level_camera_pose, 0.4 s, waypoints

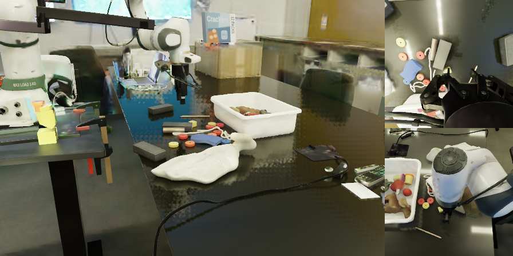R -50 352 1354, 0 100 1, -27 -1 96, 64. Camera 463, 0 33 94, 100 0 0
R487588588500600501473499596064

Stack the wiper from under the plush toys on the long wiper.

R495585570500600500490500599065
